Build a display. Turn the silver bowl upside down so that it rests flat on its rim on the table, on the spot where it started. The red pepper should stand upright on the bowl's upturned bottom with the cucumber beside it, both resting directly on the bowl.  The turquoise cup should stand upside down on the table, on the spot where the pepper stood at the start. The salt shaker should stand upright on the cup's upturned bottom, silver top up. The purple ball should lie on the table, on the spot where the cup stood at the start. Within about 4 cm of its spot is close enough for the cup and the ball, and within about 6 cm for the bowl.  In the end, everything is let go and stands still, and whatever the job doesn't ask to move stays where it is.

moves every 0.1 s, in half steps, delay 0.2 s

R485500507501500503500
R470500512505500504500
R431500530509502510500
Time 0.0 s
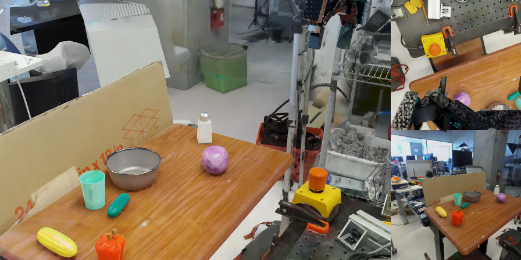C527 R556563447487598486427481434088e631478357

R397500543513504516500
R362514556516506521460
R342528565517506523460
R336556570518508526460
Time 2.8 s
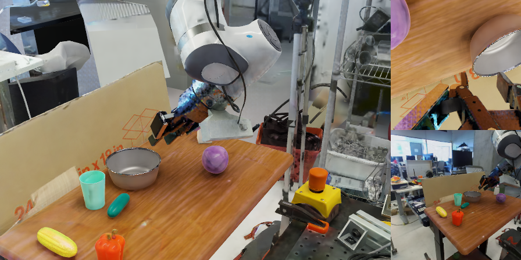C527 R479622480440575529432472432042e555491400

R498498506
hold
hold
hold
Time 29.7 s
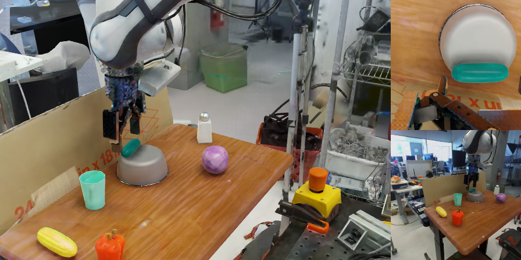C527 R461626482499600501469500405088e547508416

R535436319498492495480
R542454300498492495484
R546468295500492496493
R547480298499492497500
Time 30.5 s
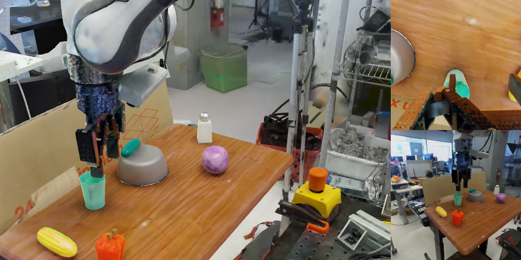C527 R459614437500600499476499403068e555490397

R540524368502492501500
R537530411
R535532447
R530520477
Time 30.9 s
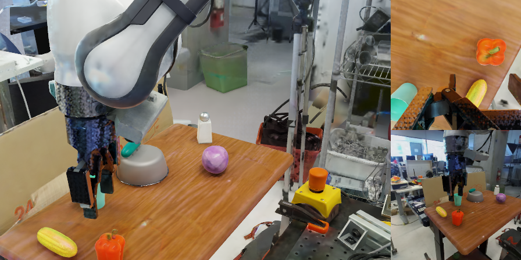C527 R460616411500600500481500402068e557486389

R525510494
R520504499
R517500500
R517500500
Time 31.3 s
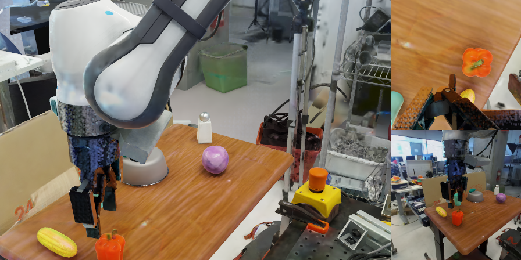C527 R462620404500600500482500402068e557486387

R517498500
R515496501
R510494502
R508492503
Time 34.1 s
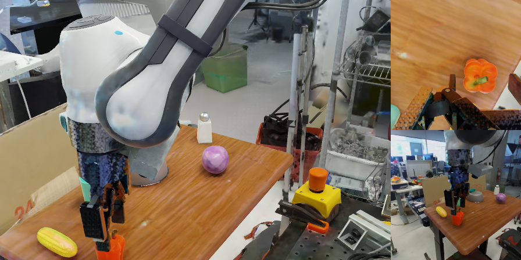C527 R466628404501600500482500402068e555487388

R485516501
R484502503
R486498503
R487496501
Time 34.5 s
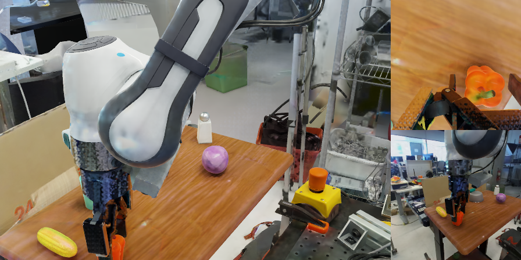C527 R466634403501600500482500402068e552490389

R489498502501500503460
R491500501499500502460
R494502500500500500460
R496502499500500500460
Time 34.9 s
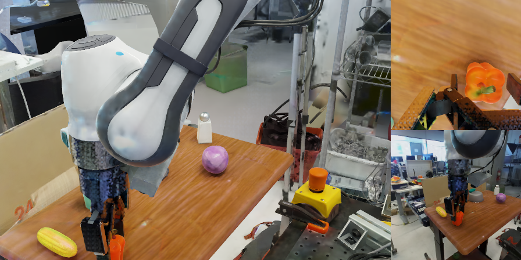C527 R465633404501600500482500402065e551490389

R498502499500500500460
R501502498500500500460
R502496501500500500460
R502488501500500500460
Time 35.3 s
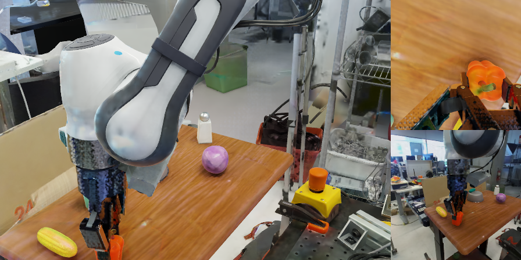C527 R464633404500600500482500402040e551490389

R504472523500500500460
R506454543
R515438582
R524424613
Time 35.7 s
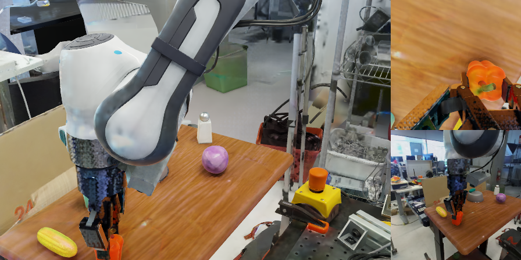C527 R463632405500600500482500402040e552490389

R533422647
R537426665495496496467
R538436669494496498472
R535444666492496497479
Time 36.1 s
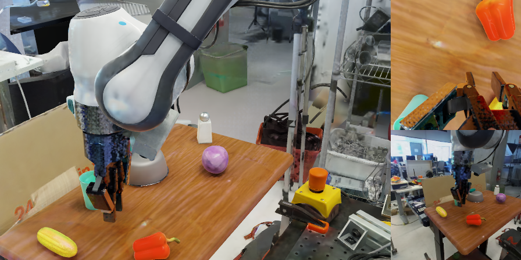C527 R464626419499600502480502402028e554489392

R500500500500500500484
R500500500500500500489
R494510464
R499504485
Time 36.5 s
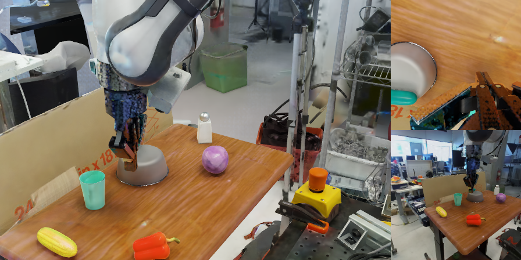C527 R468619444500600504479504402002e558488398

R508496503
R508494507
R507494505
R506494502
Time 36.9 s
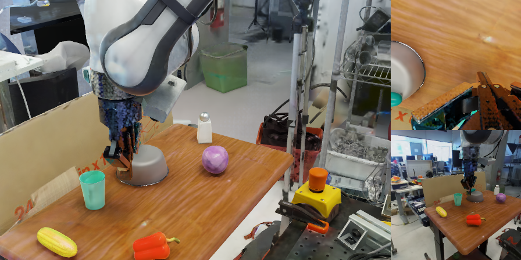C527 R467620440500600504480504402000e557489397

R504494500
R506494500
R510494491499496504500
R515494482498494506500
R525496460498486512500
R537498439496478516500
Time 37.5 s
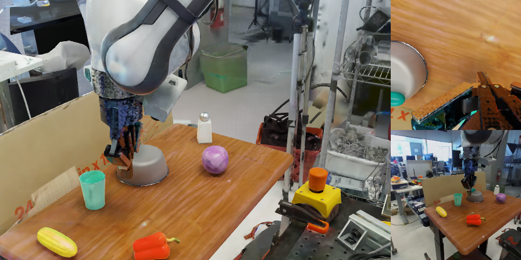C527 R467620441500600504479504402000e557488397

R553500413495470524540
R567502394493464530540
R576502387493462531540
R581504391495462532540
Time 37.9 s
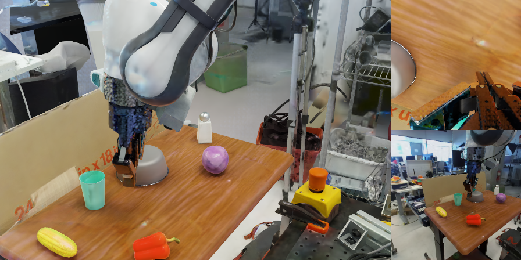C527 R470621434491599504489503401009e561485396

R574502408496466528540
R567504422500470523540
R555502443499476519534
R544502456501480515525
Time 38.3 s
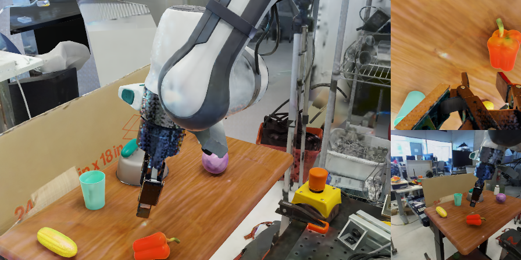C527 R478624418474597497506498400045e569480393

R532500471500484511516
R521500482502488507507
R512498490502492505500
R507498494501494503500
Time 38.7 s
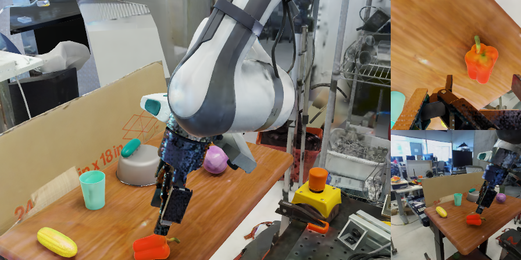C527 R484625411468594494516499401075e572479393

R505498493
R504498495
R501498496
R501496496
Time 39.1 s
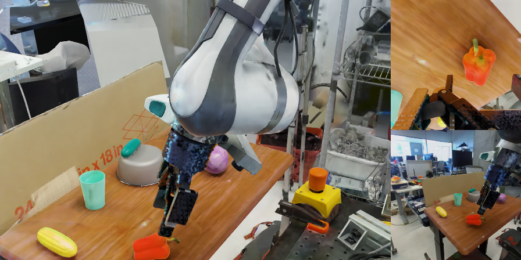C527 R485625411467594494518500402075e573479394

R501496496
R501496498
hold
hold
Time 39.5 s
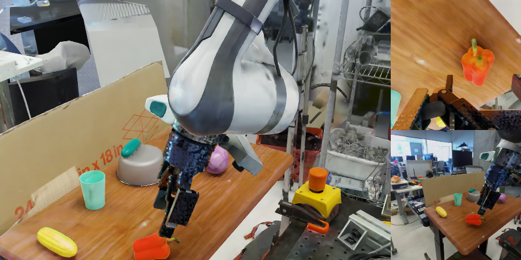C527 R485625410467594493519500402075e573479394

hold
hold
hold
hold
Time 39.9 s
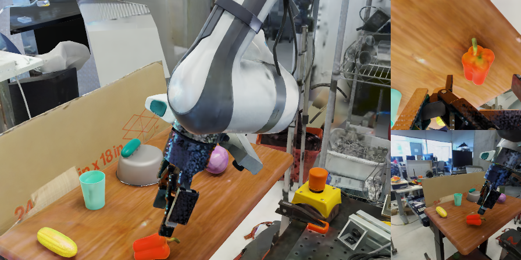C527 R485624410466594494519500402075e573479394

hold
R501510498
R499520497
R494542498
R490562498
R485576499
R481584499
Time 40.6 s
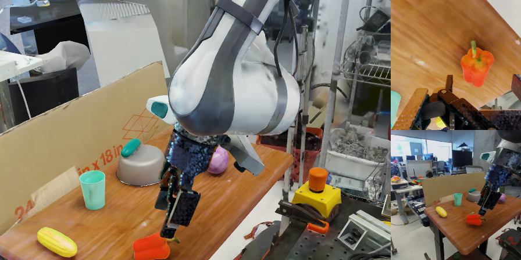C527 R485626410467594494519500402075e572479395

R477570500
R474554501
R473536503
R475524506
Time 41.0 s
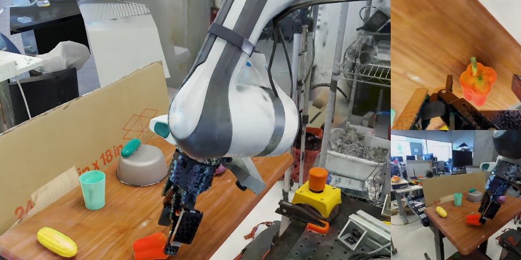C527 R486634409468594493518499402075e567484401

R478516507
R480514508
R483514506501498503460
R483516506501498503460
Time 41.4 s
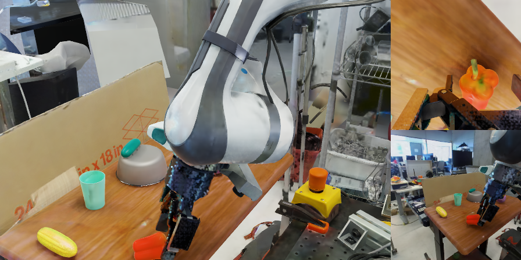C527 R485636409467594493518499402075e565486404

R485516505501498503460
R490512505500500500460
R495508502500500500460
R501508498498500499460
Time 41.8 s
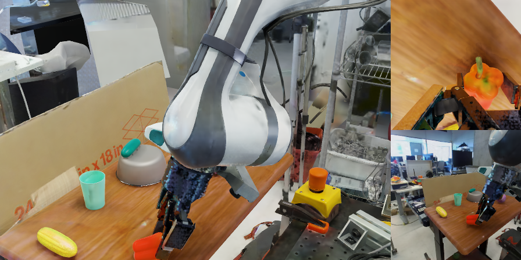C527 R483637410466594493519500402049e564487405

R504498495498500499460
R506488496498502499460
R505468504490510498490
R502450511482520498490
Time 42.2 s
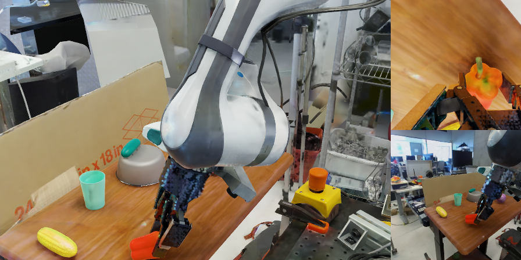C527 R483637411466594494519500402047e564487406

R500438530463540497490
R497428544450556497490
R494430556437570496490
R493434559431578496490
R487440557427584496490
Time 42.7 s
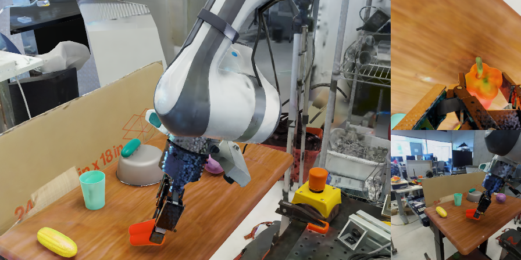C527 R482632416465593485501484401047e569485407

R484442554424586498490
R481446553424586498490
R478450554422586497490
R475456557422586499490
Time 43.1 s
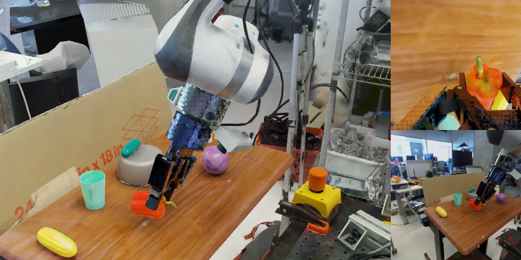C527 R482626427458586470464454419047e575485411

R472458558420586498490
R472460560419586500490
R469460561419586500490
R468458563421586501490
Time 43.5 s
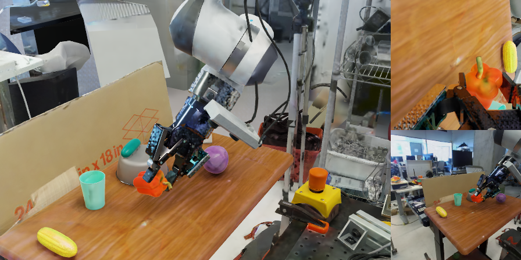C527 R481622436446576463439435455047e578486416

R468456565420584503490
R467454567420584503490
R466452569418584502490e512508515
R467456571418586502490e509506512
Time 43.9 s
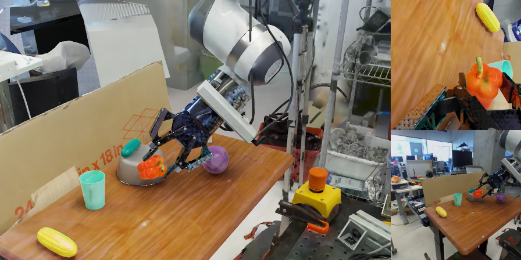C527 R478620449429562465431430517047e581490423

R467458571420586503490
R467464571420586503490
R469468572420586503490
R474472578422586503490
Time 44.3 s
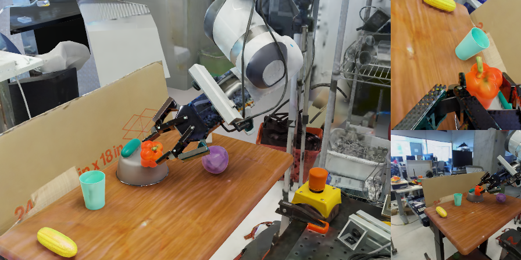C527 R476617460417552477448446567047e582492426

R473476580423584501490
R474482569431574502490
R474484559439566503490
R475486538456546503490
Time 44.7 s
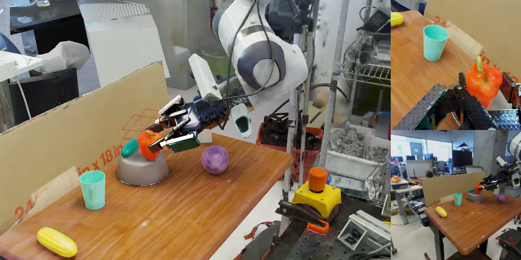C527 R474617472412547495482476596047e582494429

R477488521471532504490
R479484509482520504490
R482482504488514504490
R485482499490510503490
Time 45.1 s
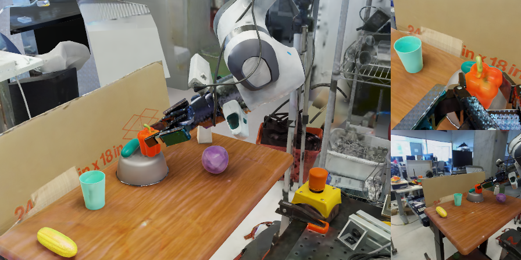C527 R473618478412548505502494600047e582496431

R486482497490508503490
R486482497490508503490
R486482497492508504490
R486482497495506502490
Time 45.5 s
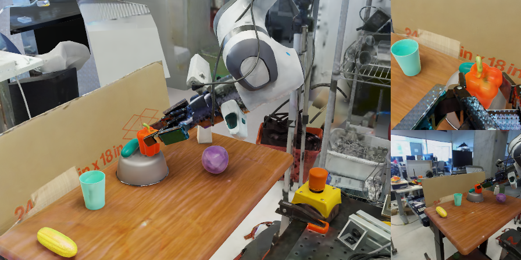C527 R473618479412548506505497600047e582496431

R490484498
R497486501
R501490503
R505494504
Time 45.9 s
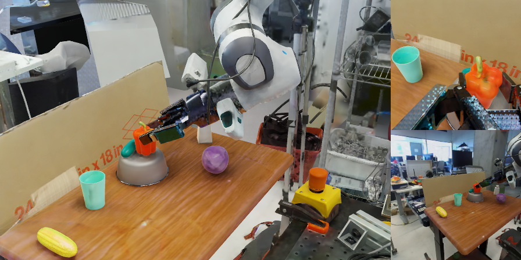C527 R471617478412547507507500600047e581496431

R506496502
R504496500
R501496496
R500496496
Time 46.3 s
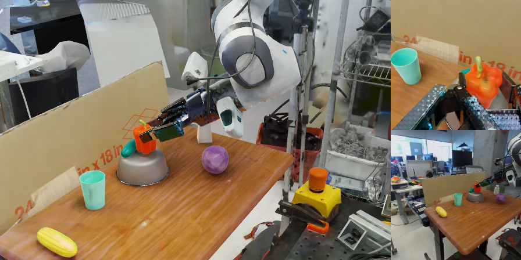C527 R471616479412547507509500600047e582496431

R500496496
R501498496
R501500496
R504500495
R504502495
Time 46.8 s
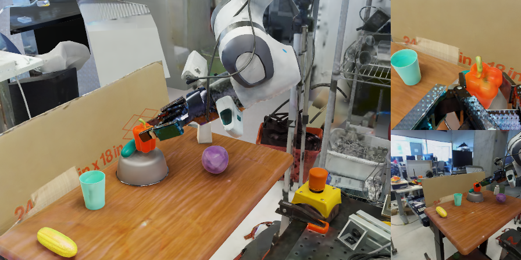C527 R471616479412547508508500600047e582496431

R502502494
hold
hold
hold
hold
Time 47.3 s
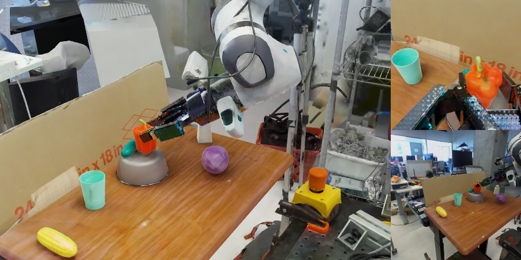C527 R471616478412547507508500600047e582496430

hold
R500502500501500503490
R502504501502500505490
R504510501505500508490
R508514503505500508490
R509518503506500507490
R509518505504500506490
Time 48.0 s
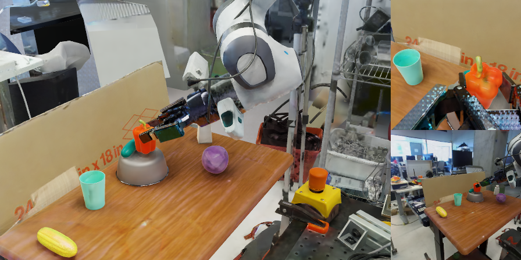C527 R471616478411545508508499600047e582496430

R504514506
R502512507
R499512508
R499512508
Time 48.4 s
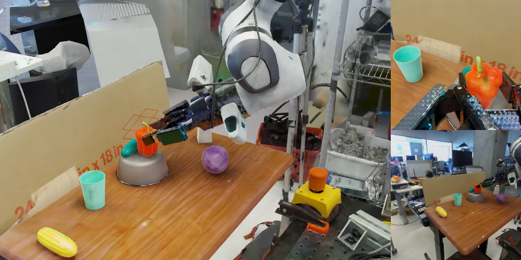C527 R472617477410544508508497600047e582496431

R499512508499500502526
R499510508499500502526
R497504508499500502526
R495500507500500500518
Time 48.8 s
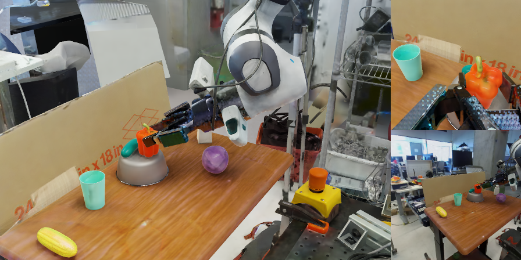C527 R473618477410543508508497600047e583496431

R499492504500500500509
R506484500
R518466496
R531448492
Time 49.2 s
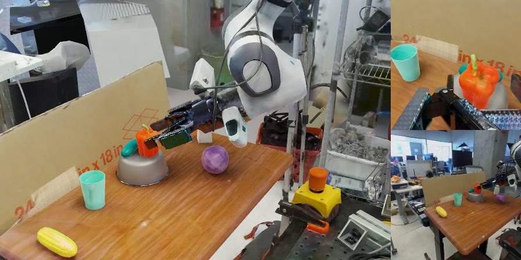C527 R473618479410542509509497600073e583497432

R536428483503494491500
R541414470506490483500
R528420453514482467500
R516430440521478454500
